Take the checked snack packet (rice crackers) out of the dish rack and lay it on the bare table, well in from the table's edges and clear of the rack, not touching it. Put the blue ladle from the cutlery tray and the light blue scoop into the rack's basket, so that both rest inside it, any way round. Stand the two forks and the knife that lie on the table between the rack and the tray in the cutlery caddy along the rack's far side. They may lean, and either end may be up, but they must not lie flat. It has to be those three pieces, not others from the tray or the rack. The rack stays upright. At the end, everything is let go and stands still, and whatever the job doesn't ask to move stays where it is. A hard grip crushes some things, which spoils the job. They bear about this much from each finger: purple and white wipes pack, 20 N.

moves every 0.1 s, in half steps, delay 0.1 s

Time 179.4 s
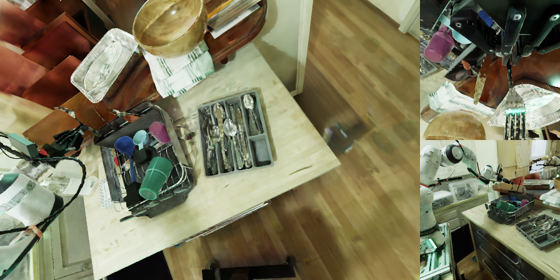C563 R325627319536542584593496462009e372555181

R485490517506494494491
R485492517506496496491
R487494515504496498491
R491496513
R494498508
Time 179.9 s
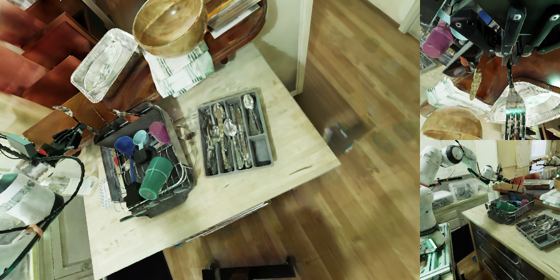C563 R323626320535539585593494465009e372556181

R498498504
R498500502
hold
hold
hold
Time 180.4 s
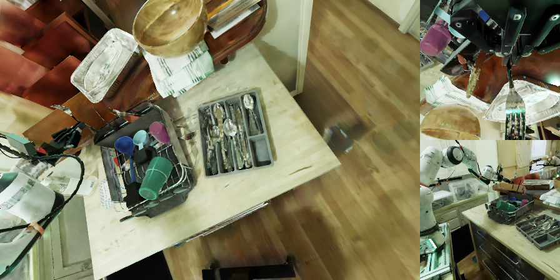C563 R323626321534538586594494465009e371557181

hold
R502520498
R502542496
R502566494
R502580494
R502564496
R502556496
R500542498504502504491
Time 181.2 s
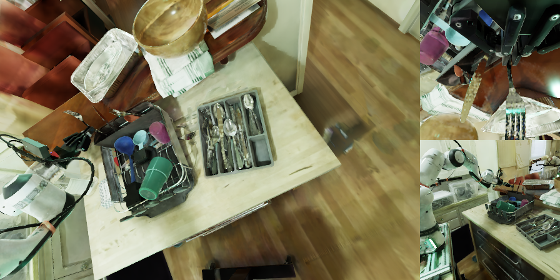C563 R323638320534539585594492466009e370561183

R498536498504502504491
R498524498504502504491
R498522498504502504491
R496518500504502504491
R498518500504502504491
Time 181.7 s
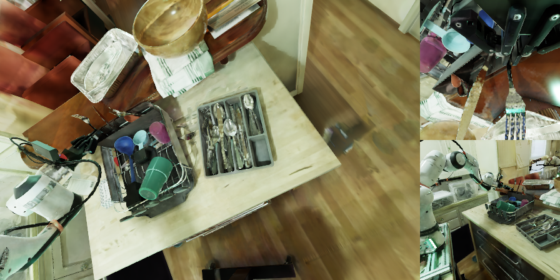C563 R323644320535540585594492466009e368564184

R498516500504502504491
R498516500504502504491
R498516500504502504491
R496516500504502504491
R496510500504502504491
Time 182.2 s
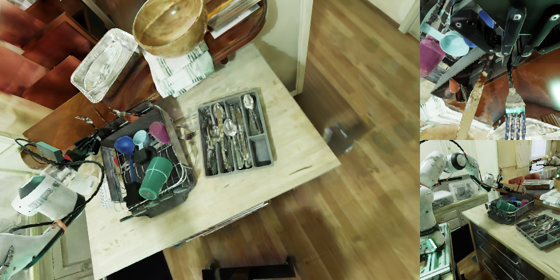C563 R323648320535540585593492465009e368566185

R496504500504502504491
R498500500506502504514
R498498500504502504514
R500498498504502504514
R500500498502500502506
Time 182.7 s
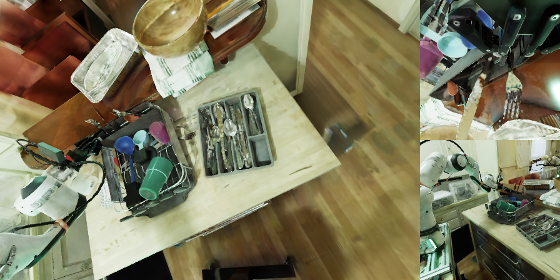C563 R323649320535539585593493465019e367567185

hold
R502502498
R504504498
R504502498
hold
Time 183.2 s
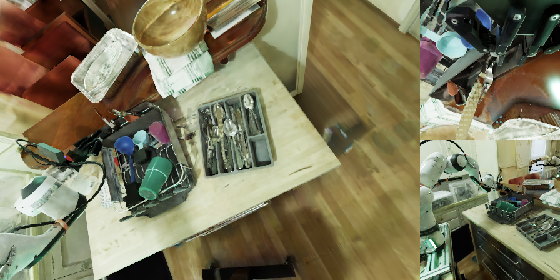C563 R323649320535538586593494465023e367567185

hold
hold
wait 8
R493478482
R488458467
R491434448494506506500
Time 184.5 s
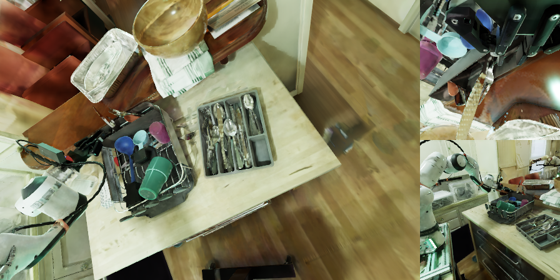C563 R322648319534538586594494465023e367566184

R500416436491512513500
R539428442481520521524
R575446452473526528524
R574472466475522519522
R585490479473522522513
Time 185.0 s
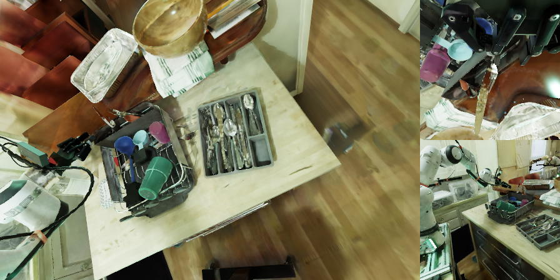C563 R324635313535546581591504459037e372555180

R585502483471520524500
R571508486473516522500
R576508492473516524500
R580508492473518528500
R570508492475516525500
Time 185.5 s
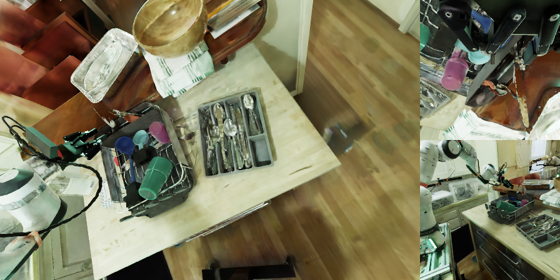C563 R340634313538560570584510446046e381547180

R574510496473516526500
R576512496473516528500
R568514496475514525500
R572516498475514527500
R574520498474516530500
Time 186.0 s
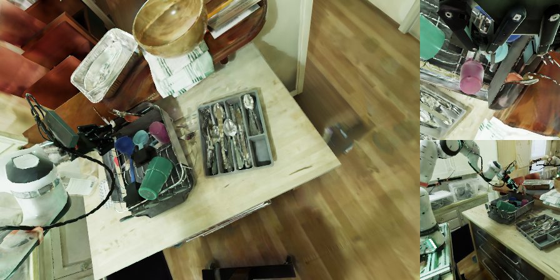C563 R356636314535574557574516434046e390544182

R566518498475514527500
R568520502475514527500
R570524502476514529500
R562524503478512529500
R564528506478514529500
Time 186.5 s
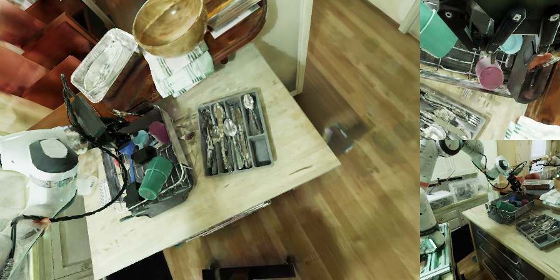C563 R372640315529586543562518424046e398543185

R565532508478514531500
R555532509480512529500
R557538513478514529500
R557546515476514531500
R549544517478512529500
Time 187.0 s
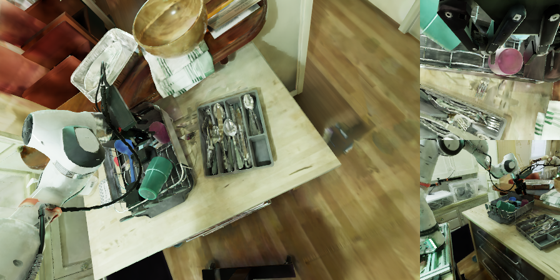C563 R387644315518593531549518415046e407544188

R551548523476514531500
R551552525474516533500
R539546526478512531500
R540552528478514533500
R538560528476516537500
